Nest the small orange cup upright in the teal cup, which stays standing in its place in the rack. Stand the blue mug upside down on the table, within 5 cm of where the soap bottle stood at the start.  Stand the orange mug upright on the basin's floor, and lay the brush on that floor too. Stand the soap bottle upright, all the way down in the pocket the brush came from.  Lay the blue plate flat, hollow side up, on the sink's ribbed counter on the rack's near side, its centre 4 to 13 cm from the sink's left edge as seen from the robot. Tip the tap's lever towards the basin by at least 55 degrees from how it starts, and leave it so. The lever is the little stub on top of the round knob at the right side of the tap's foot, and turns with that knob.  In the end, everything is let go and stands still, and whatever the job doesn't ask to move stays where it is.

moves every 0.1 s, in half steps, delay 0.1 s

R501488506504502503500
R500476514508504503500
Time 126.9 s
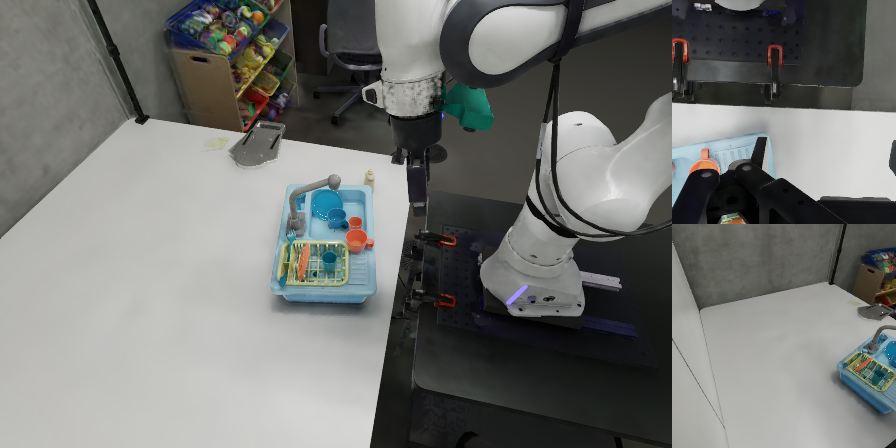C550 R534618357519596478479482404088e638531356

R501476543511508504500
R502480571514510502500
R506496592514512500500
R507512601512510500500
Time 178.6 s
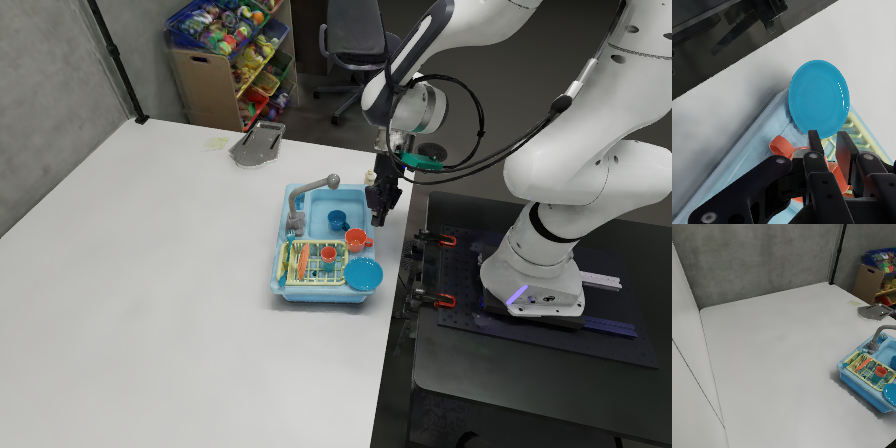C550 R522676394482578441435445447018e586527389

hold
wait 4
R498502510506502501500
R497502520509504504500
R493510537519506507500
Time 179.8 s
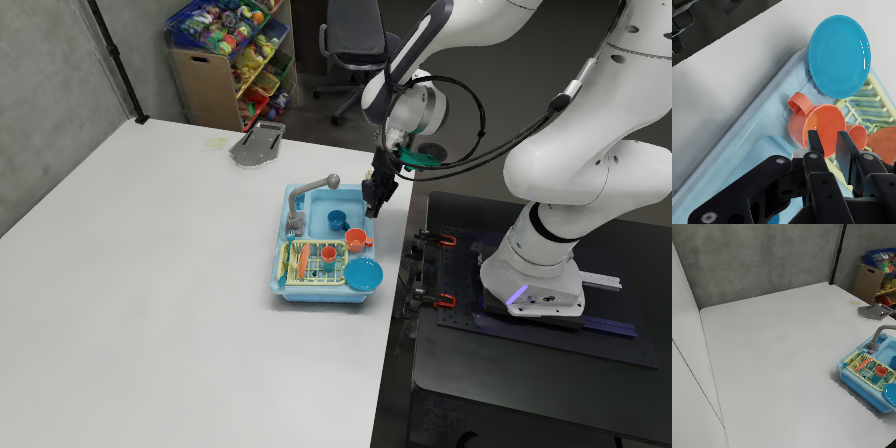C550 R518679406472586457436450442018e586527391

R498542579537510519500
R499536561528508515500
R491536561523510510500
R482536566519512507500
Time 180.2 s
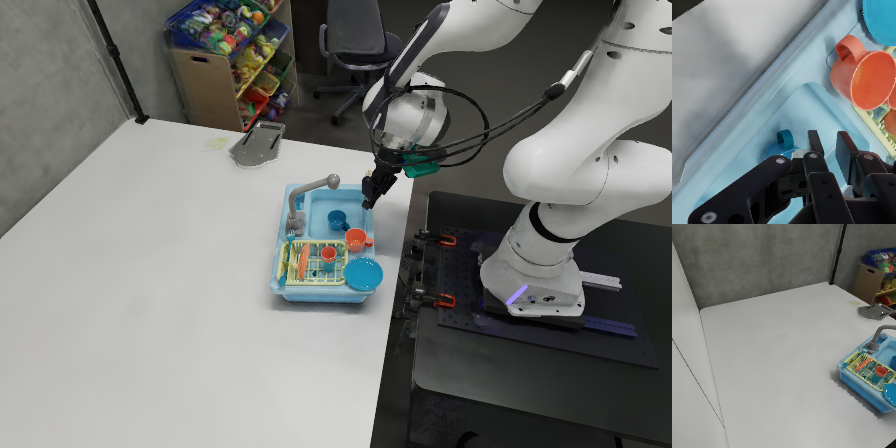C550 R517684417464590473436456438018e587529395

R471536574519514507500
R458536578512518502506
R450536576505522495506
R448536574500522490500
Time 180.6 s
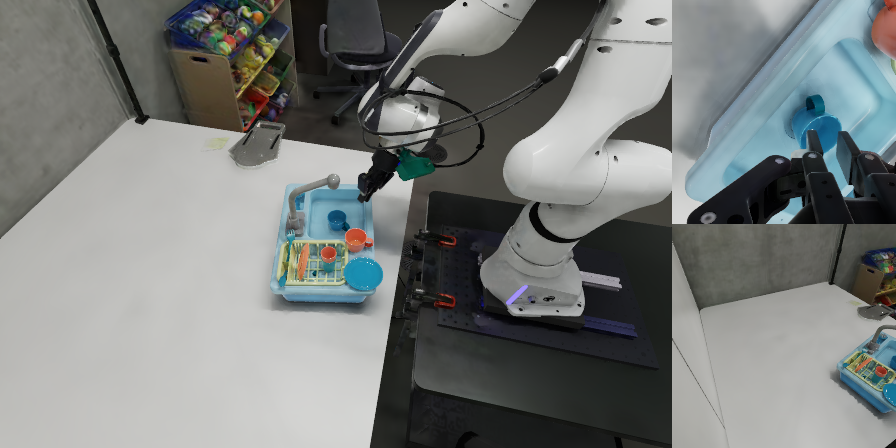C550 R513689429461591486430461440024e585535405

R436528566493524481500
R427520556487526471500
R421510535477528468500
R417500520474528465500
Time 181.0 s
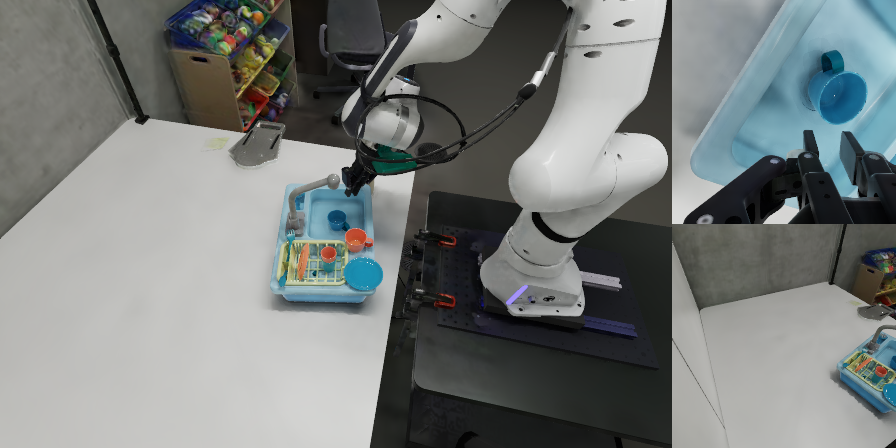C550 R505692438468594487421466450024e575539406

R422496504470526462500
R429496498469524460500
R435496490467524460505
R435498487467522458505
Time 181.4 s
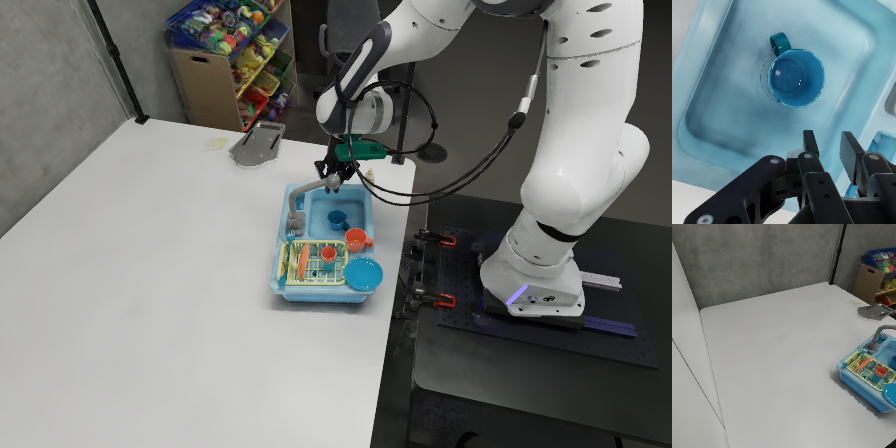C550 R490689437482595475409475466025e562542402

R434498480467520458505
R435498478465520455500
R434498474467518456500
R439498479469516456500
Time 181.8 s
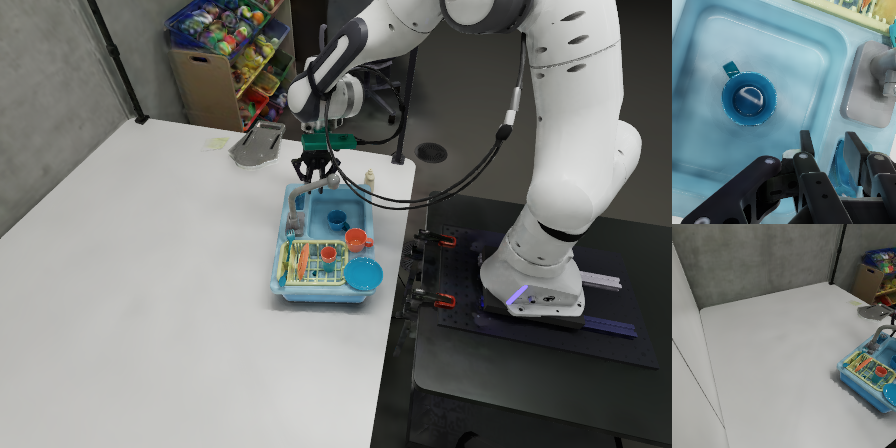C550 R478686432496592460403487480030e554549403

R457504488478512464500
R467508492482510466500
R477510494485508469500
R481506493487506471500
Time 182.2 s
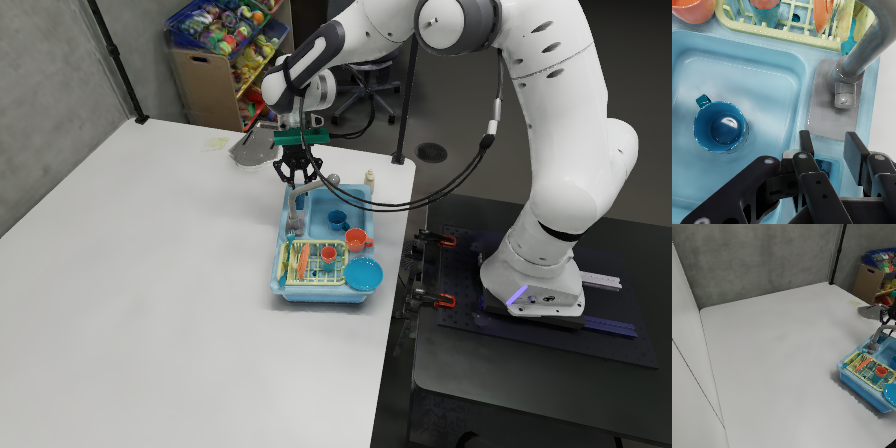C550 R470685429505587450401498487030e547557405

R485506493488506474500
R489506494490504478500
R493506495492502478500
R498506498493502481500
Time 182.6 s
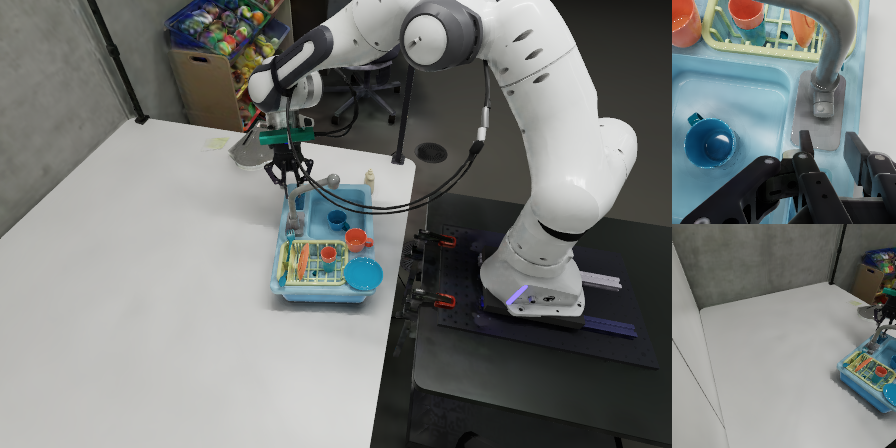C550 R466685427509583446401504490030e544563407

R501508496495502481500
R503510494495502483500
R506512491495500483500
R509510494497500485500
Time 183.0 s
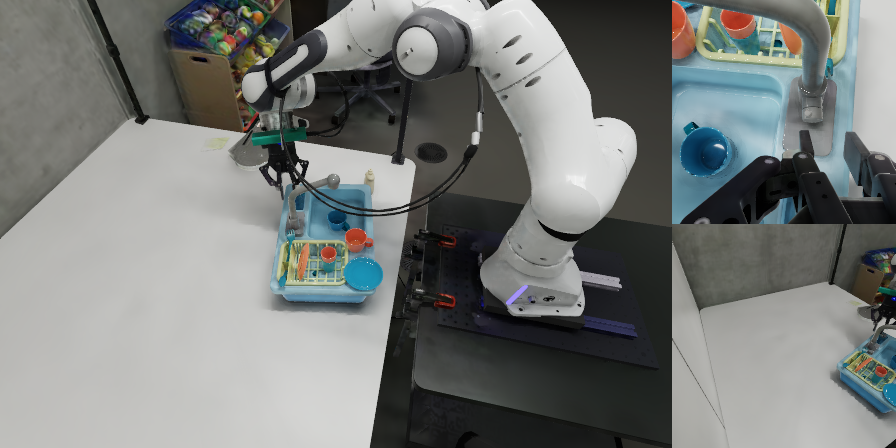C550 R464685426512581443401508491030e542567408

R511508498498500487500
R514506500500498488500
R516502501500498490500
R518502501500498490500
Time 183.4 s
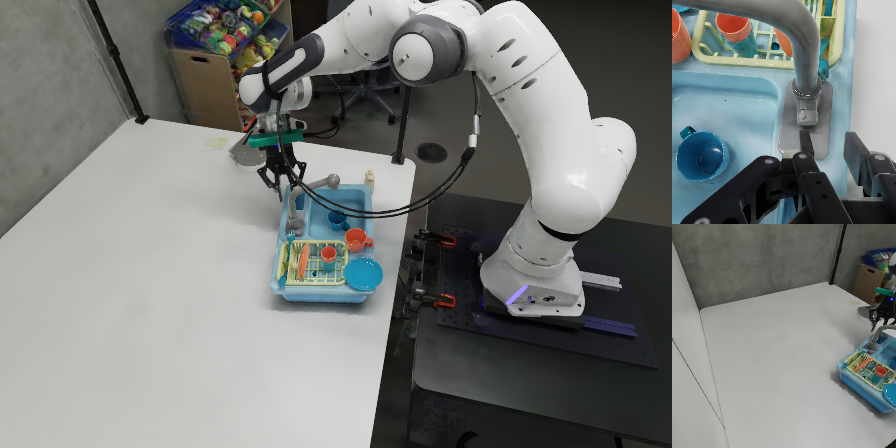C550 R463686425513581442401510492030e541570408

R520502502500498490500
R518504501499498492500
R512504502501498494500
R506504501
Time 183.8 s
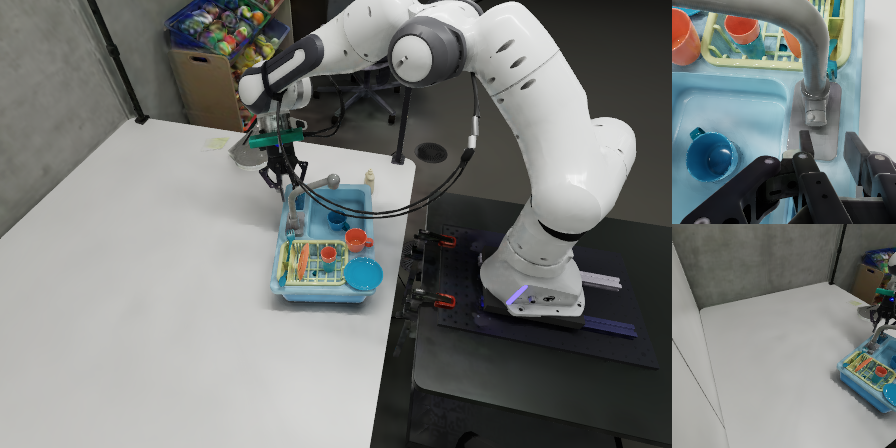C550 R465686425516580442401514491030e540570408

hold
hold
hold
hold
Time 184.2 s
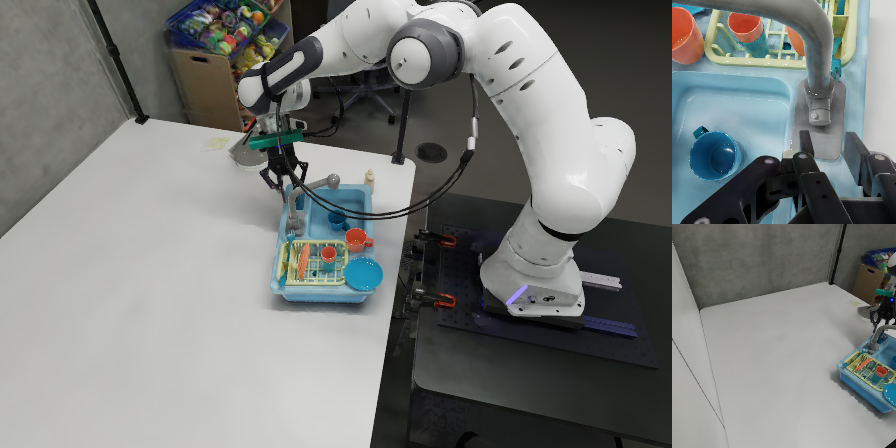C550 R465687425517580443402515491030e540571408

hold
R499508494
R498518489500502502500
R499526482
R502532478
R502532478
R499524482
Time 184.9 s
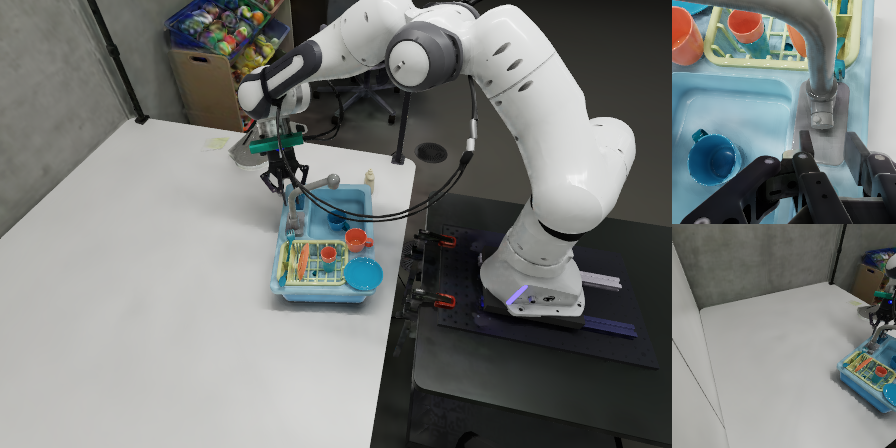C550 R466690423519579442402516490030e539572408

R499520484
R499518484501504506500
R499518484501504506500
R499516484501504506500
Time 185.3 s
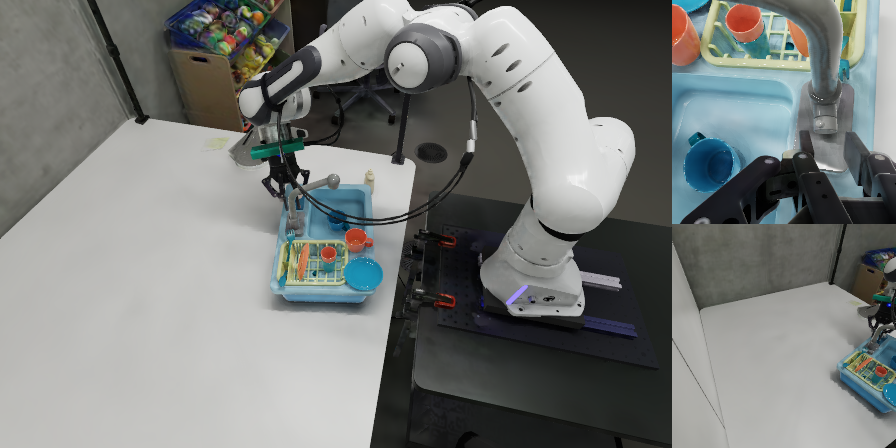C550 R467692422519580442402516490030e539572407

R497514481499504506500
R497514481
R495512483499502506500
R495510485499504506500
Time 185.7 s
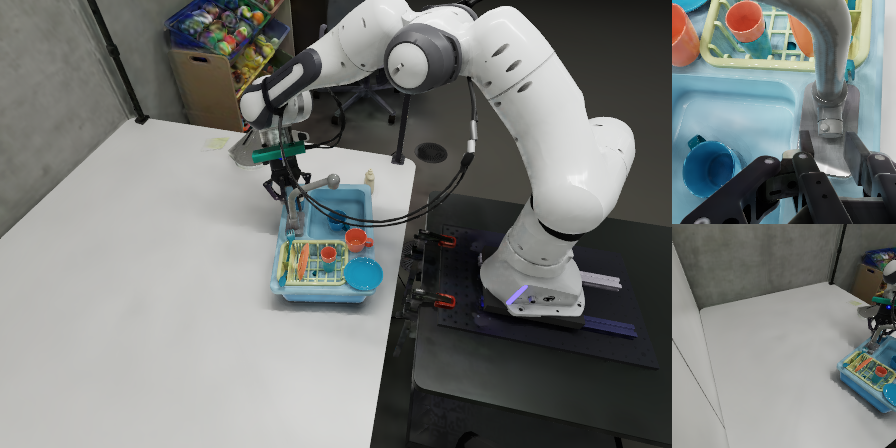C550 R467694421519579442402517490030e539572407

R492508488501504506500
R492506490501504506500
R492504490501504506500
R492504490499504506500
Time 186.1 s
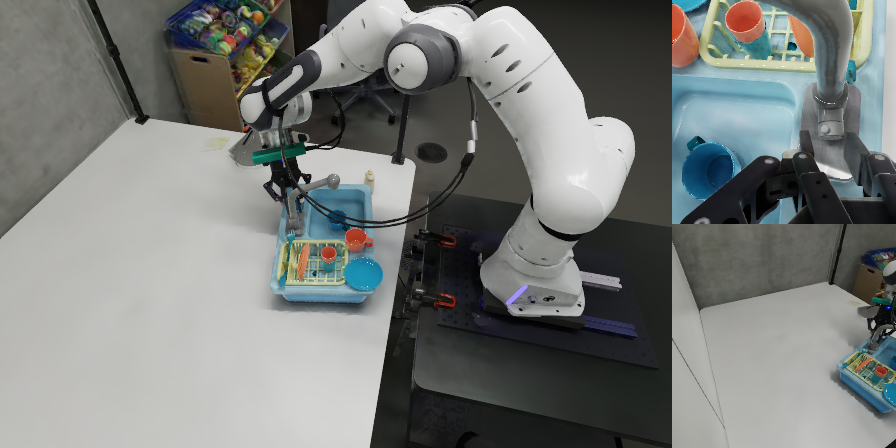C550 R467694421519580443402517490030e539572407

R494502489499504506500
R497498491
R499494494
R502490498
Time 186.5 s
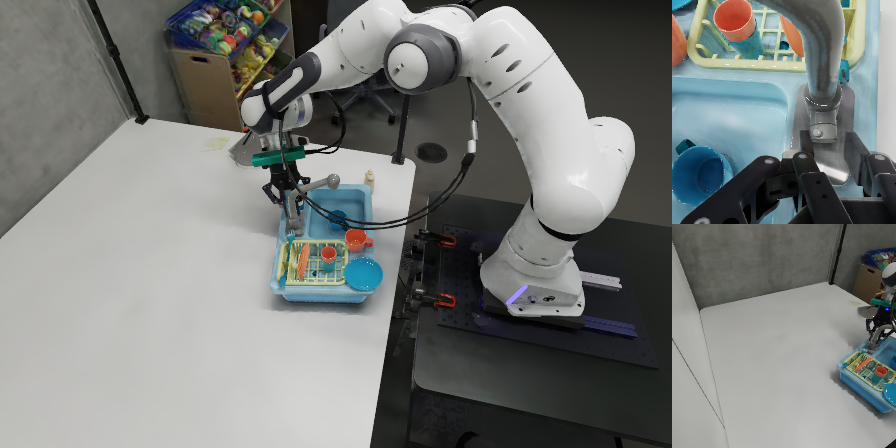C550 R466696419517580442401515492030e539572407

R504488501
R504490503
R502496500
hold
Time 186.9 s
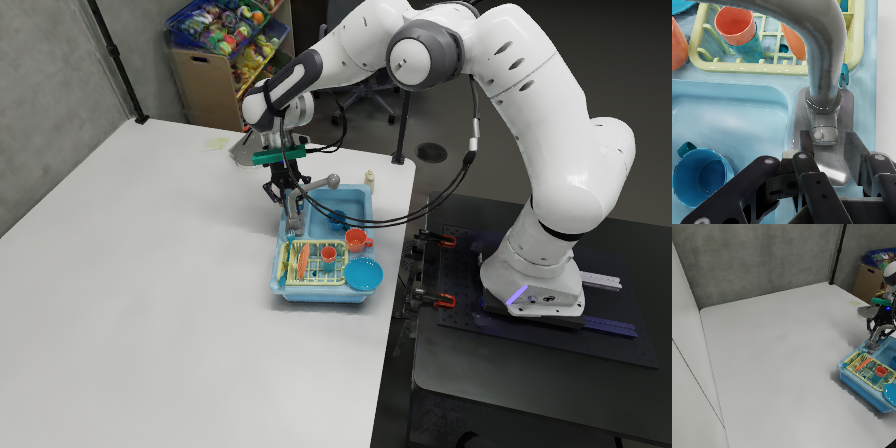C550 R466694420516580442401514493030e539571407

hold
R500504500
hold
hold
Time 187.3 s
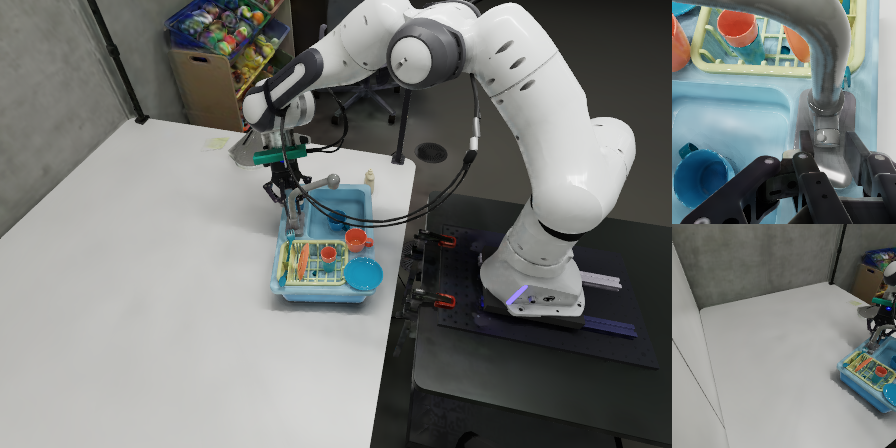C550 R467694419516580442401514492030e540570407

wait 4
R498502502500498500470
R498502502500498500470
R498502502500500500472
R498502502500500500481
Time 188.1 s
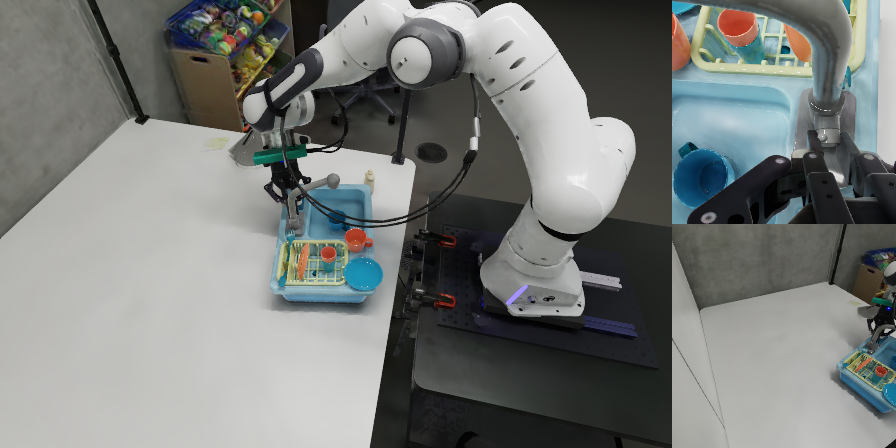C550 R467694419516580442401514492019e540570407

R498502502500500500482
R498502502500500500482
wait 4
R500504502
R502504502500500502490
R504506503499500506490
R506506503499500508490
R506506501500500512490
R508506501500500514490
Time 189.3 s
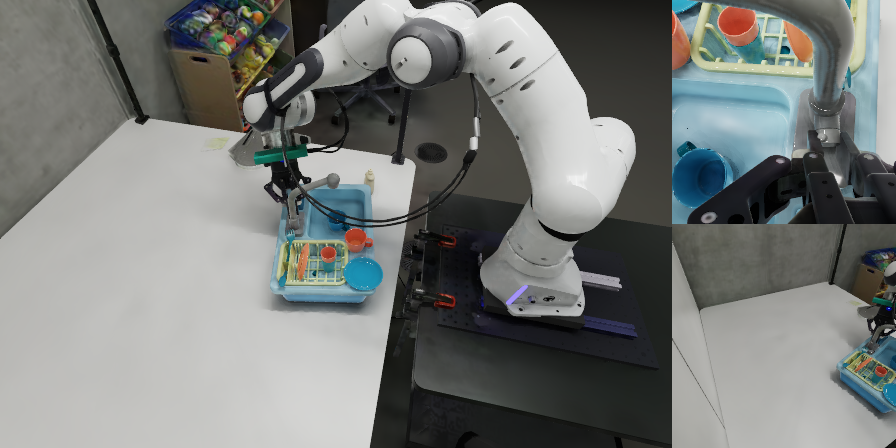C550 R467694419515579441401512491019e540570407

R508506501501502518490
R508506503503502519490
R508506503502504521490
R506506503502504521490
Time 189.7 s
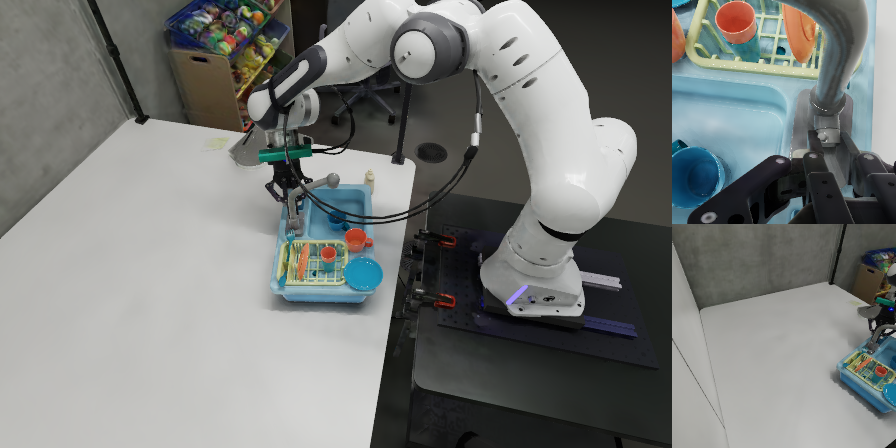C550 R466694419509579440401504490019e542568409

R506506503502504523490
R506506503504504523490
R504506503504504523490
R504506501504504525490
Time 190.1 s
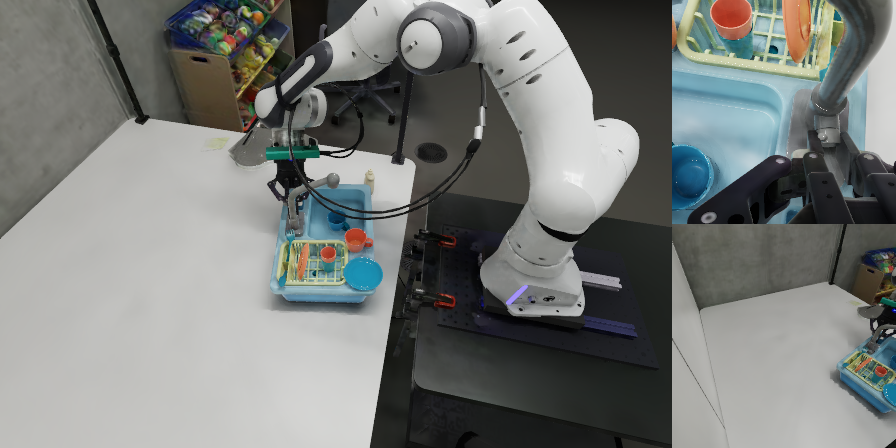C550 R466694419502579438401495490019e544566410

R504504503504504525490
R502504502505504527490
R502504500505504529490
R502504500505504531490
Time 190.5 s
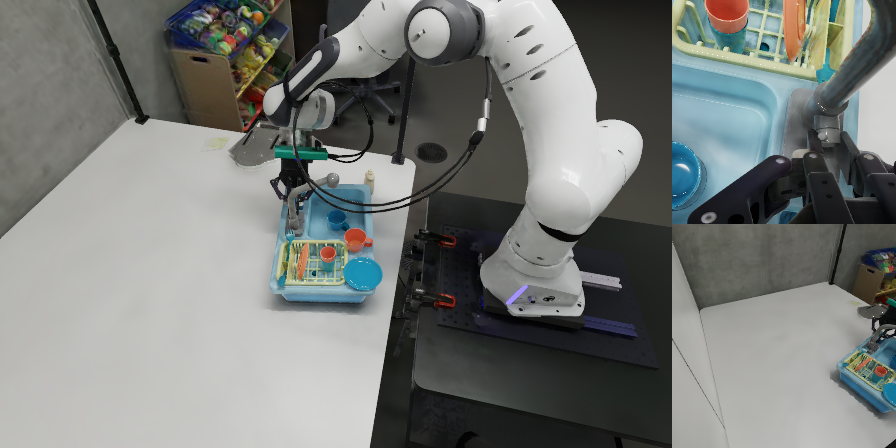C550 R466694419491577437402481491019e548564412

R502504500504504533490
R500502500504504533490
R500502500504504535490
R500502498504504533490
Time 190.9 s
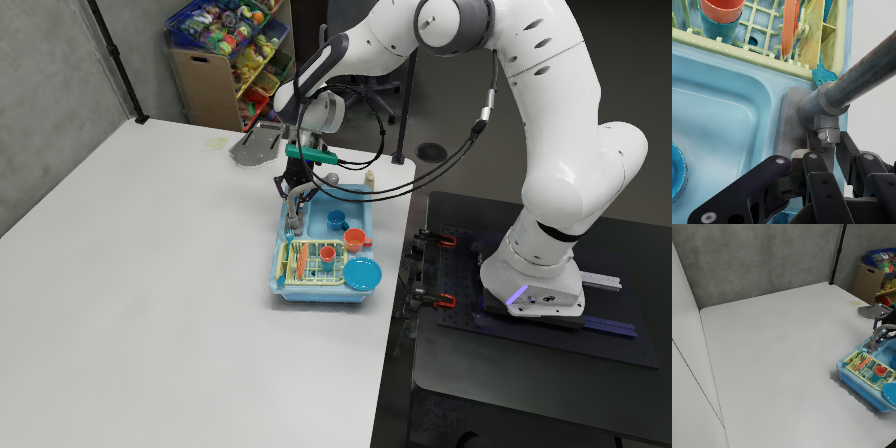C550 R465694420478574436407465492019e552562415

R502502498503504529490
R503502496504504523490
R505502497503504515490
R505502497505502507490
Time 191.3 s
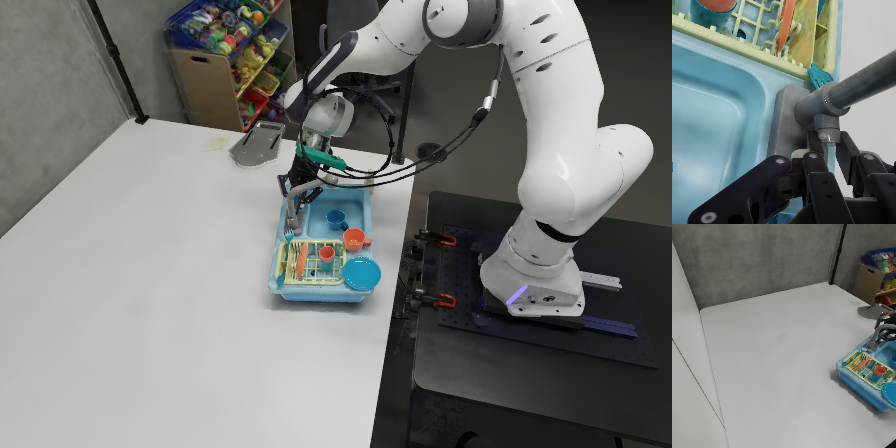C550 R465694420468570436412453493019e555562417

R505502497506502503490
R505502497
R505502497
R505502497
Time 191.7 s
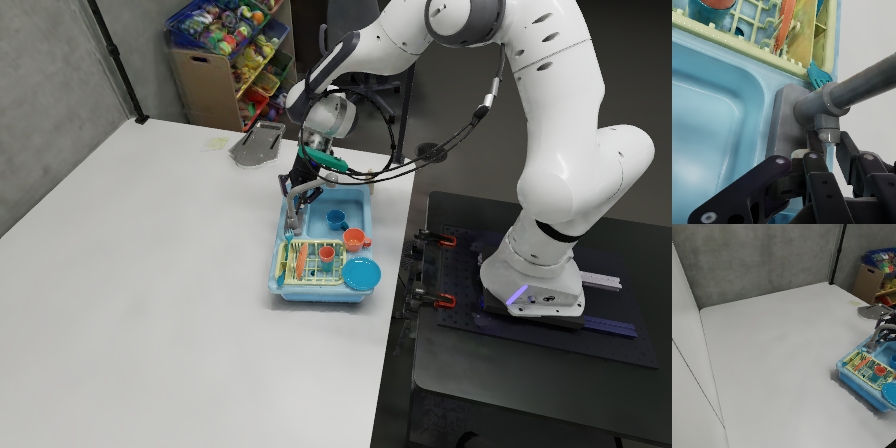C550 R464693420467569436413451493019e556562418

R505502497
R505502497
R505502497
R505502497
R505502497
R505502497
R505502497
R505502497504502499528
R505502497504502499528
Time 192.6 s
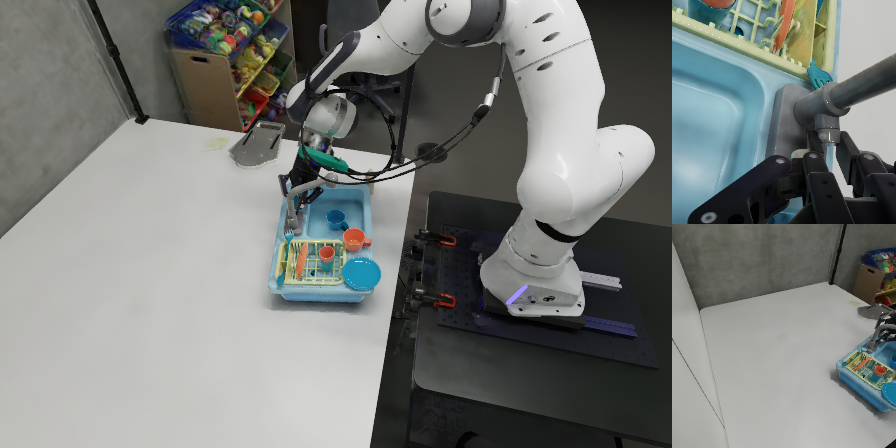C550 R464693420467569436413451493019e557561418

R505502497504502499528
R506500491502500498520
R506496491500500500511
R505494493
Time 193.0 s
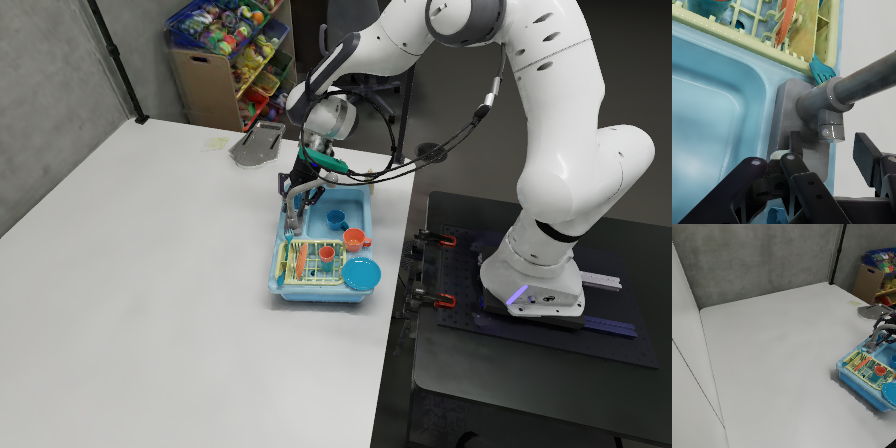C550 R464695420466570438413451493046e556561418

R507494495
R507494497
R504494499
R502494502
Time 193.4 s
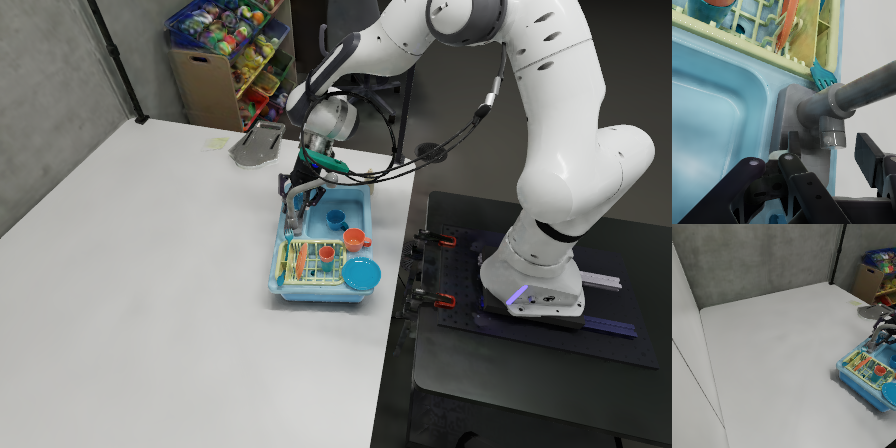C550 R465694419466570438413451493046e557561418

R502496502
hold
hold
R500502502499500496500
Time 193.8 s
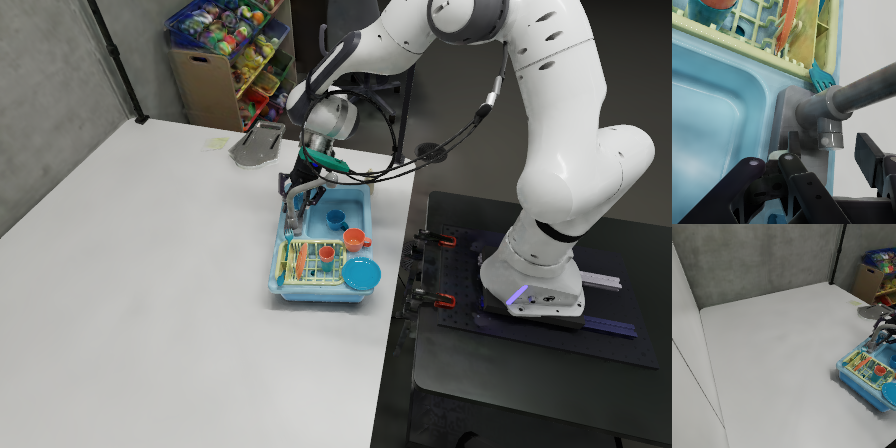C550 R465694419466570438413451493046e556560417

R500502502499500494500
R498502502500500486500
R498502502502500480500
R498502502503498472500
R496500501502498468500
R496498501500498464500
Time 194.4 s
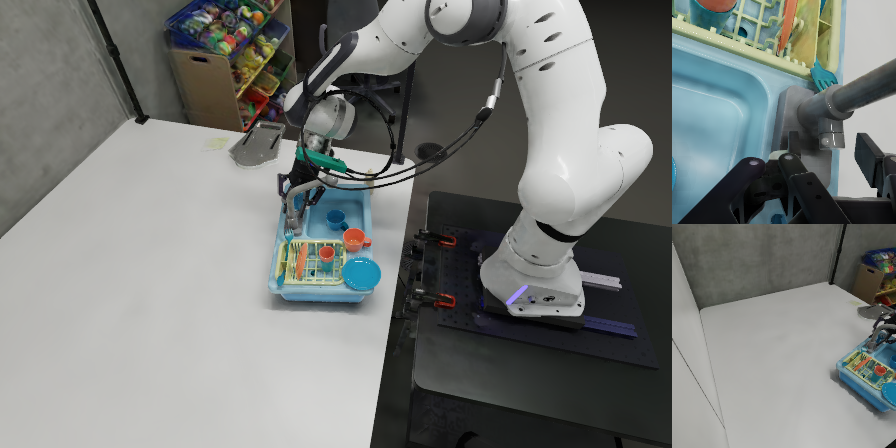C550 R465694419471574439409459493046e554560415

R497498504500498464500
R501500506501496462500
R503502507501496462500
R503504507501498460500
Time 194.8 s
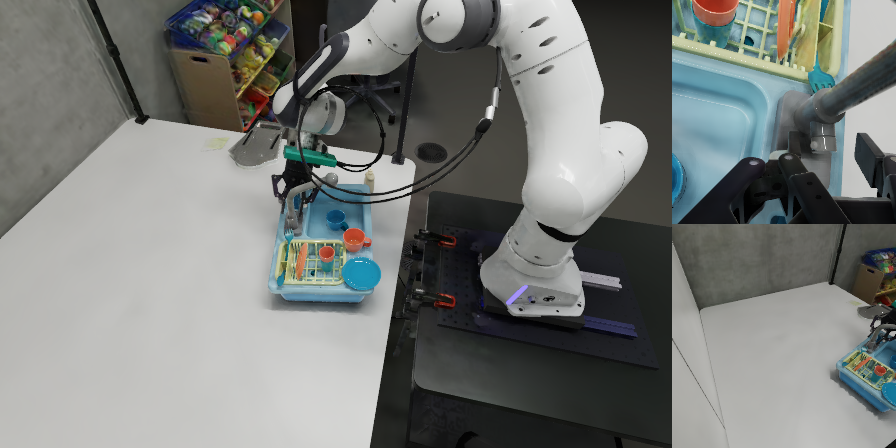C550 R464693419483578440404474492046e551560412

R503510507503498460500
R503514507503498462500
R503518507503498462500
R505522509501498462500
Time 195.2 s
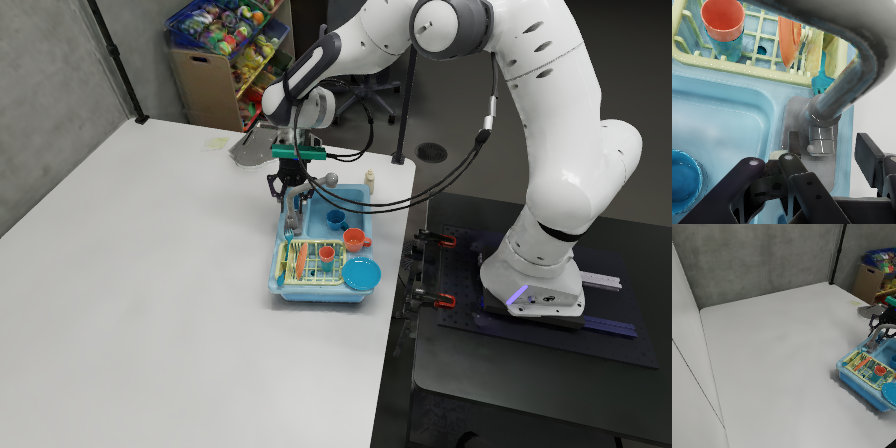C550 R465691418496581441401489492046e547561409

R504524511501498462500
R504524511502498464500
R502524513502498466500
R506524511503498470500
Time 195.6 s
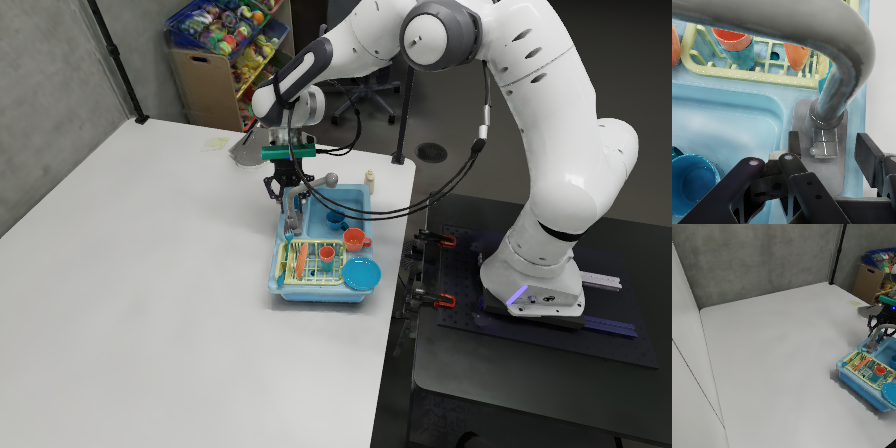C550 R466692418507581441400503492046e543564407

R512522512503498474500
R512522512502498480500
R510520512501498484500
R508518512502498488500
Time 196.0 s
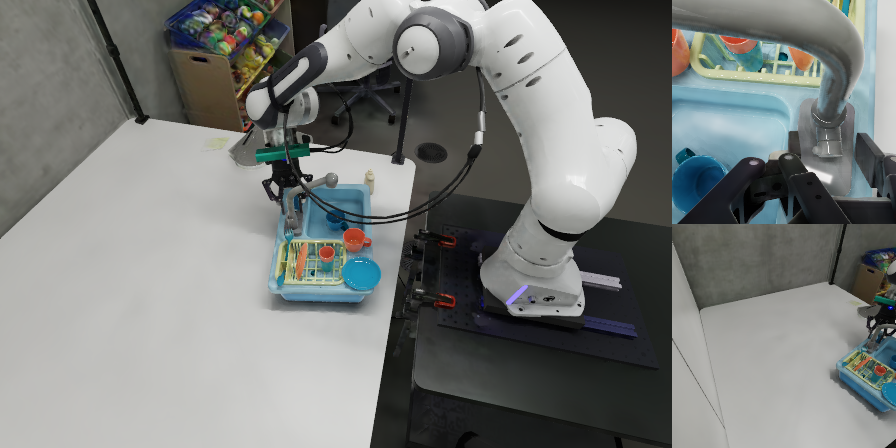C550 R466692418512580441401509492046e542567407

R506518509502498488500
R507518507502498488500
R505518507502498490500
R501516506501498492500
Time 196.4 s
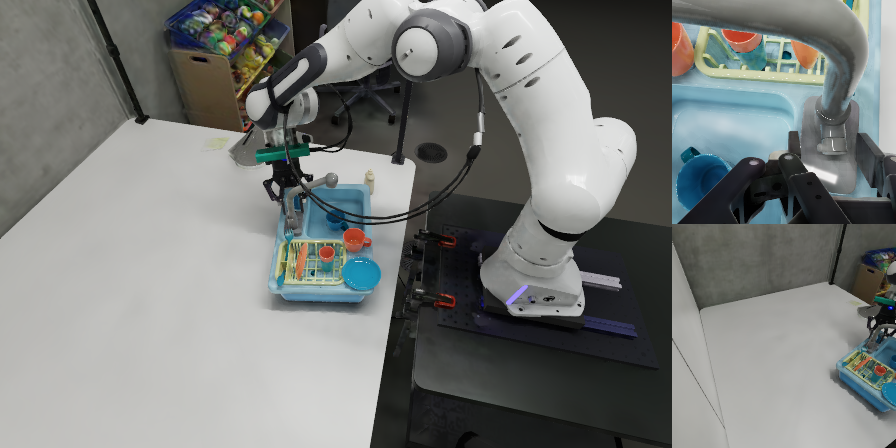C550 R467693419514580442401512492046e541568407

R497510506
R497504506
R497498506
R497496504
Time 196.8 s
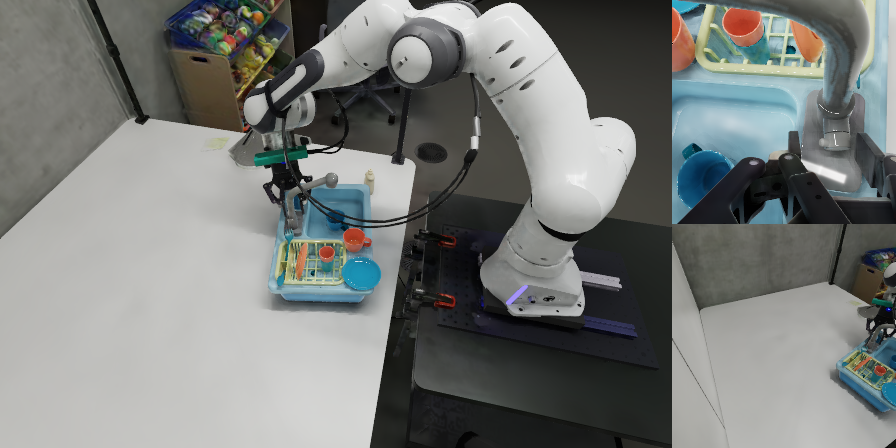C550 R467695420517580442401514492046e540571408

R500496500
hold
R503498496
R503498496
R503498496
R503498496
R503498496
R503498496
R503498496500500500460
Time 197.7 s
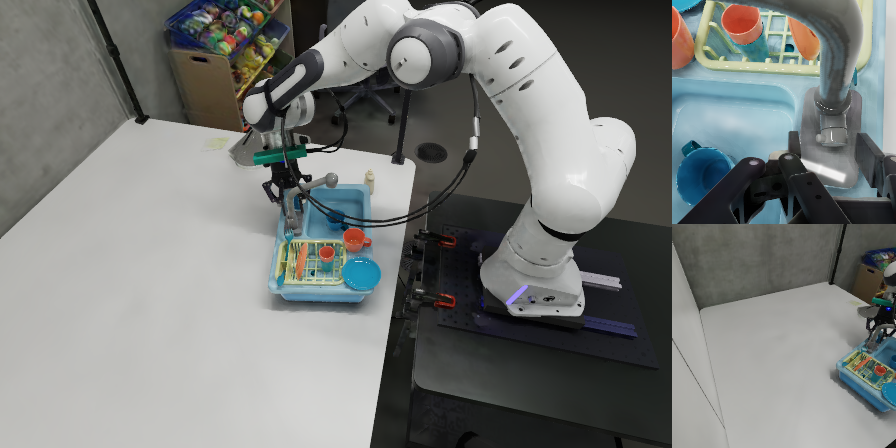C550 R467695420516580442401514492046e540571408

R503498496500500500460
R502498498500500500460
R502498498500500500466
R502498498500500500476
